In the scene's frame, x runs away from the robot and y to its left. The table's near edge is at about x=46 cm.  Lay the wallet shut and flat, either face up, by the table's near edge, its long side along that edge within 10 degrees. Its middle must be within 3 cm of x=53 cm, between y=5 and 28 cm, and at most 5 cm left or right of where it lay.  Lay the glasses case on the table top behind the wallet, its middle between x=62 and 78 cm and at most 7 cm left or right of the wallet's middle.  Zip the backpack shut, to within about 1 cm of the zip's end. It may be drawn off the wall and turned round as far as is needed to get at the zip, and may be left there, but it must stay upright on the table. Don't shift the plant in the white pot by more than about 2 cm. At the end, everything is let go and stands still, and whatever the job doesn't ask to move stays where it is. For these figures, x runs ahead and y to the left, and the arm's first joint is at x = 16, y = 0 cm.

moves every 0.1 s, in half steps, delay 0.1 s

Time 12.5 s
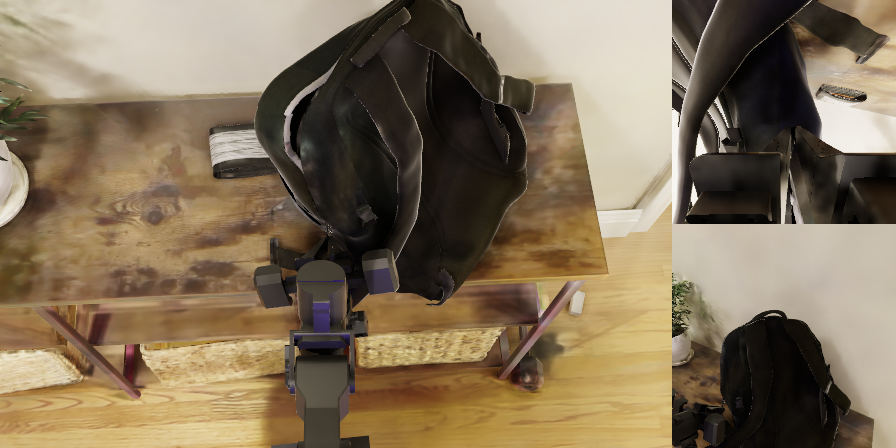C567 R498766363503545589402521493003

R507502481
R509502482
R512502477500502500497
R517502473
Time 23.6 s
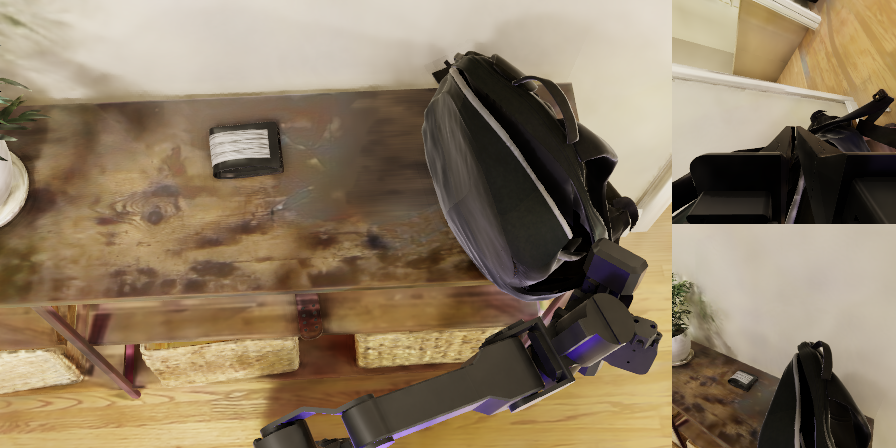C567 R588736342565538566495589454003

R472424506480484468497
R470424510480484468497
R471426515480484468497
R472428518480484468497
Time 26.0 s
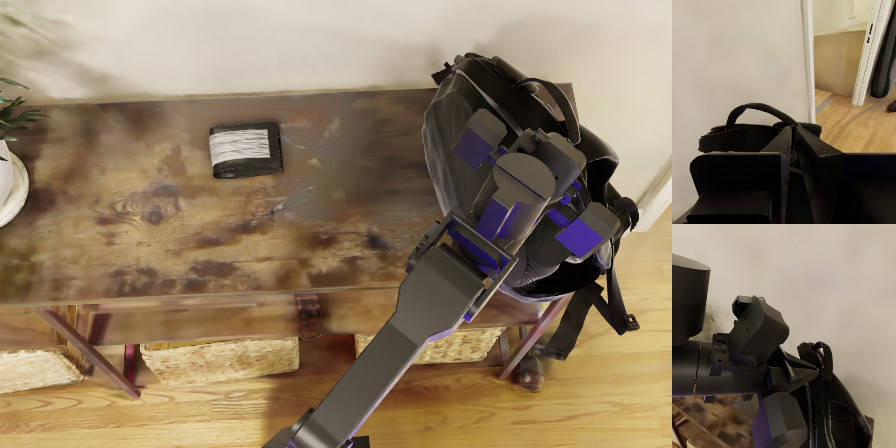C567 R561698367558529576577513437003

R488500516492494490497
R485502519490492489497
R482502524488492485497
R481502526488492485497
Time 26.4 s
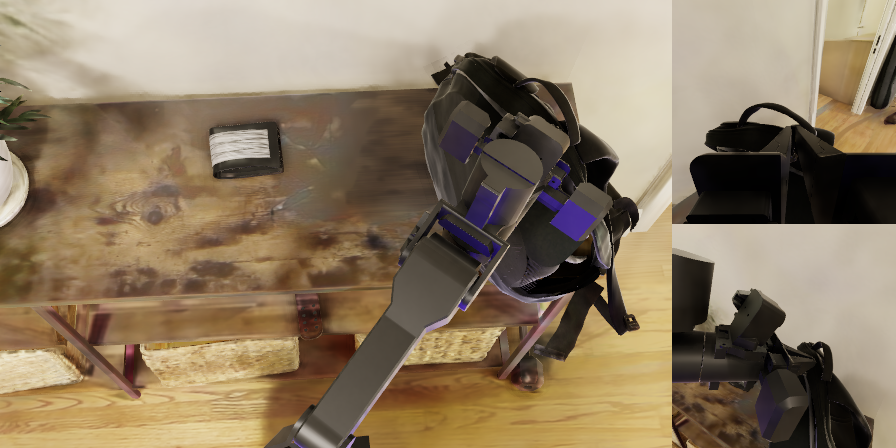C567 R558697370556529578580504440003

R489504517491494492497
R489506514491494492497
R485508519490494489497
R481508526488492485497
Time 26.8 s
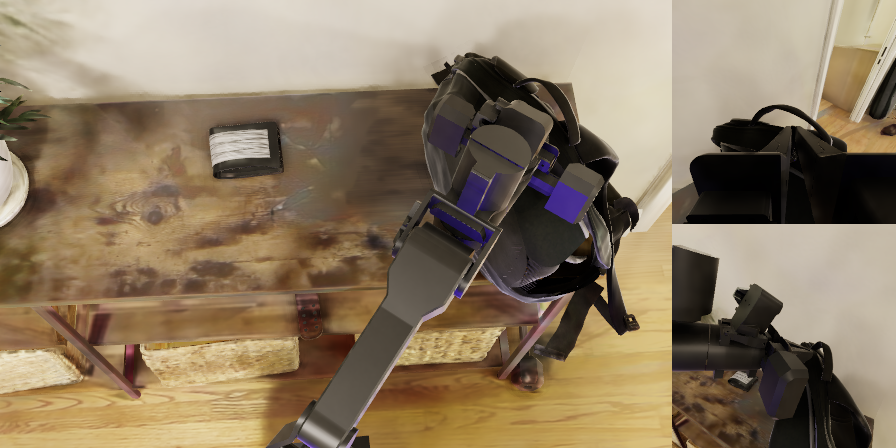C567 R555697374555528579583493445003

R481508526488492485497
R489506517491494492497
R489510517491496492497
R484510521490494489497
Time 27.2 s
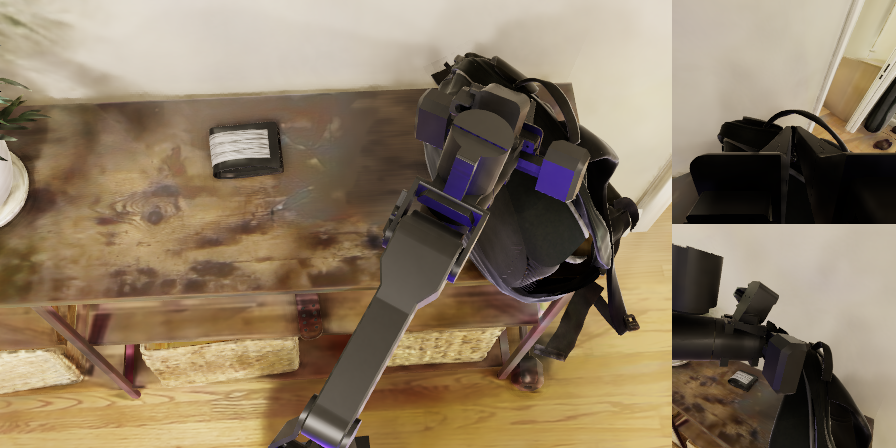C567 R552697377554529579584485448003

R481512526488492485497
R483512527488492485497
R489512517491496492497
R489512517489496491497
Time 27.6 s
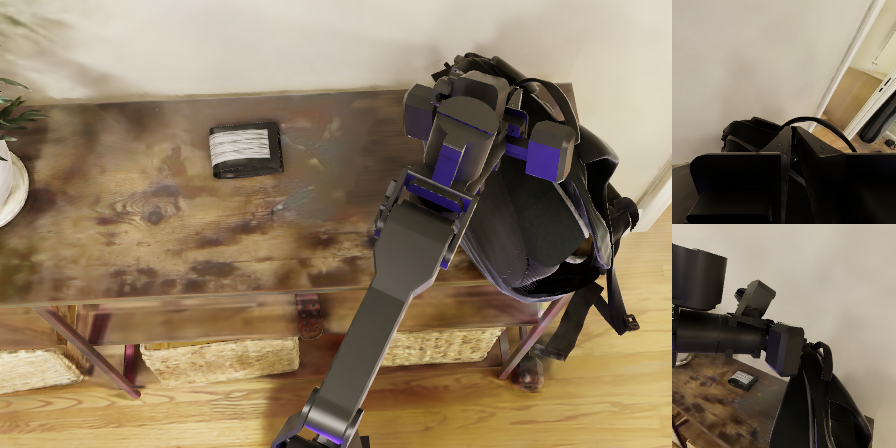C567 R549698382552528580585473454003

R487512520489496488497
R483514527488492485497
R484514525488492485497
R489512517490496489497
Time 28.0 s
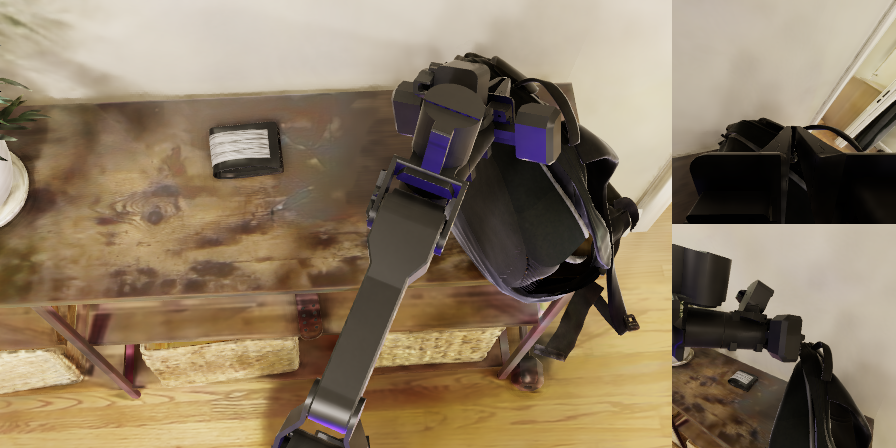C567 R546699386551528581583461461003

R492514516490498489497
R489516521490496486497
R486518526488494485497
R487518525488494485497
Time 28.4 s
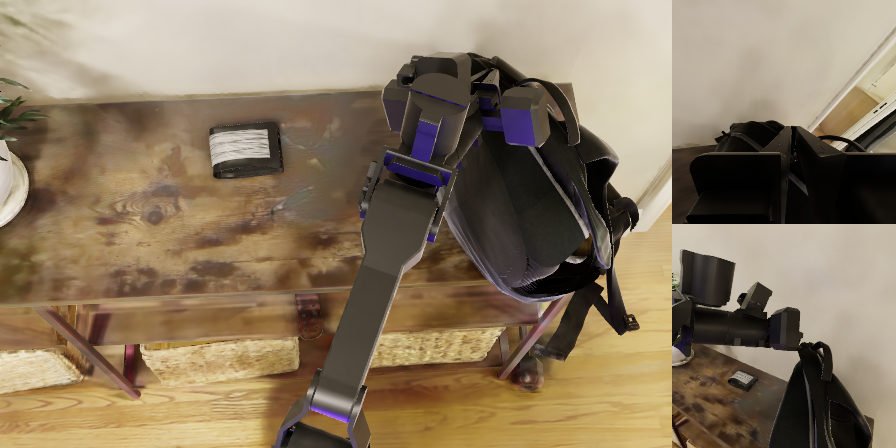C567 R543701390551528581581452466003

R492514516492498490497
R492514516490498489497
R489516521490496486497
R488518526488496485497
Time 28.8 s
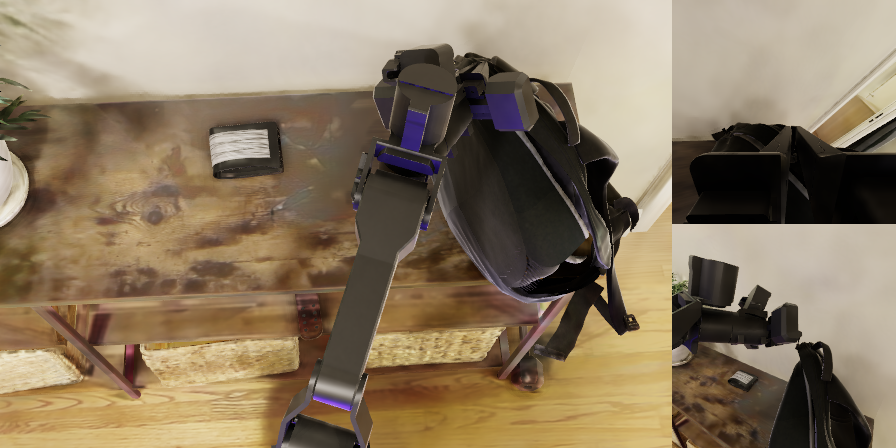C567 R541703394551529581577443472003

R489518524489496484497
R495512516493498489497
R494514517490498489497
R494516520489498488497
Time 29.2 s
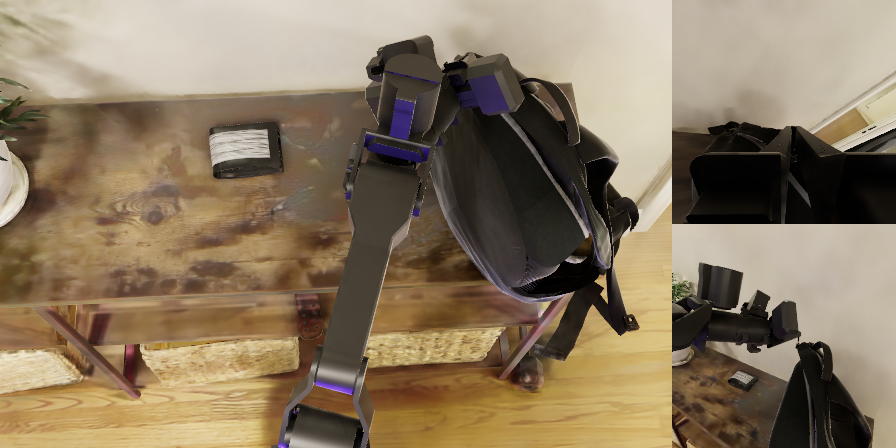C567 R539705397551529581573436477003

R492520523488496485497
R492520523488496485497
R495514516490498489497
R498516515490500489497
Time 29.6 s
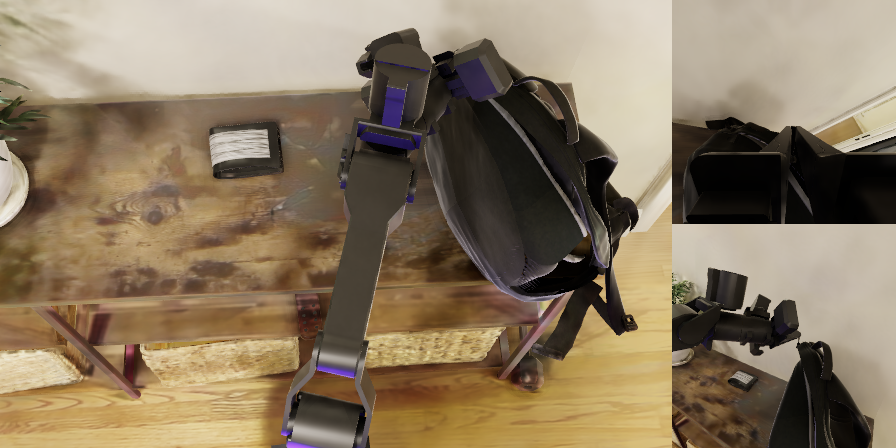C567 R537708402552530580567427485003

R495520518489498488497
R496522521488496485497
R495522523486496484497
R498518518490498489497
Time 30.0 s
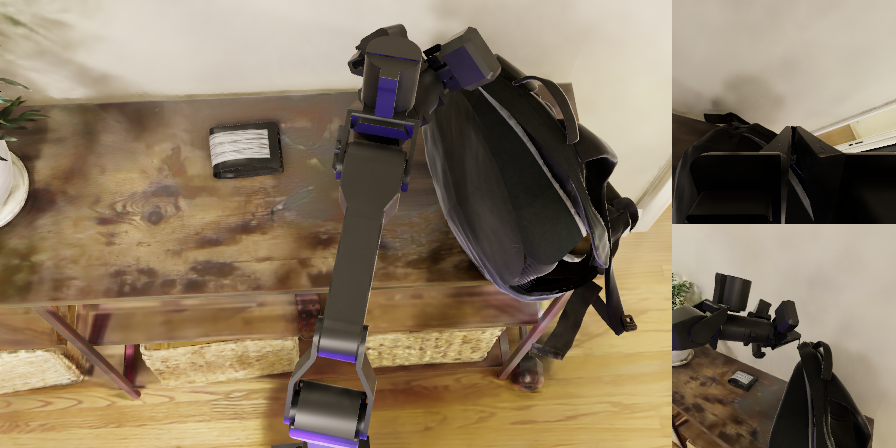C567 R536712405552531579560421492003

R499520516490498489497
R502522515489496488497
R500528519485494486497
R502528520485494486497
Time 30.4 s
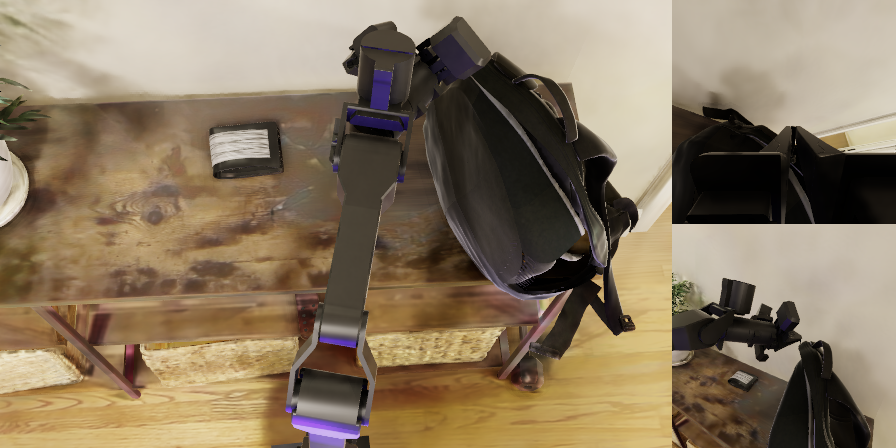C567 R535715409552532579554416499003

R501520513492496490497
R502520511492496490497
R503524514489496488497
R504530517485494486497
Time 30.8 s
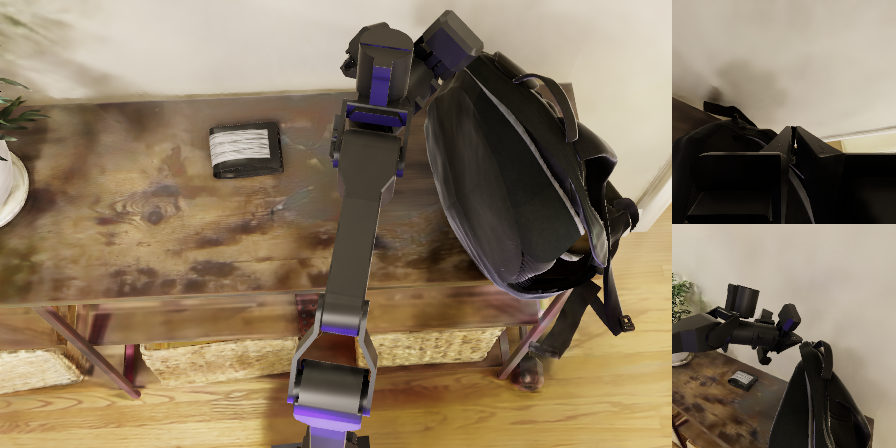C567 R534718412551533580547412507003

R503532518485494486497
R505520510490498489497
R506520509490498489497
R506522509490498489497
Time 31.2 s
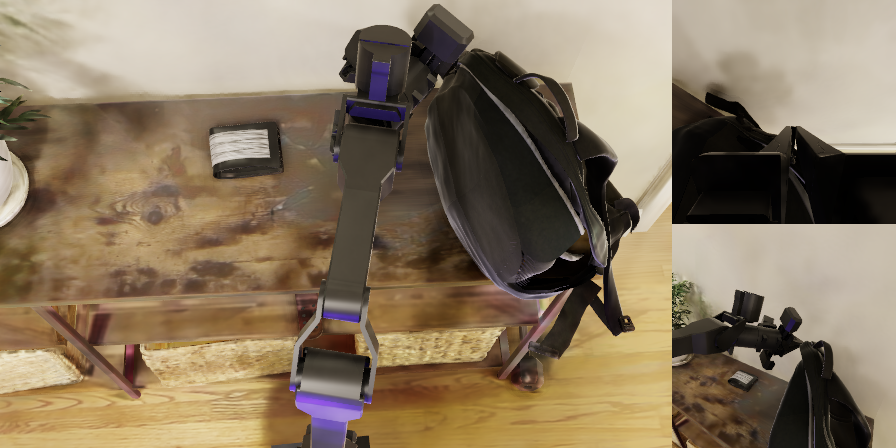C567 R534723415550534579538409515003

R505528510489496488497
R505524510490496489497
R506524509489498491497
R506518506493500493497
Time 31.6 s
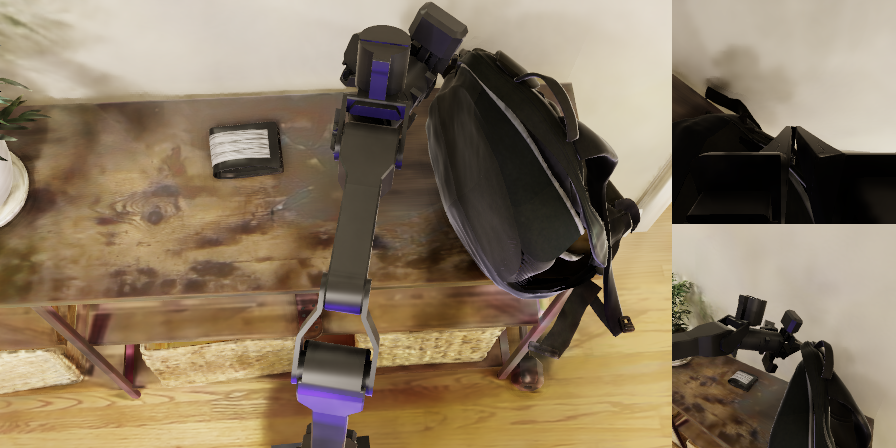C567 R534726417550535579532408521003

R507516504494500494497
R507520504493500496497
R507520504493500496497
R508518503493500496497
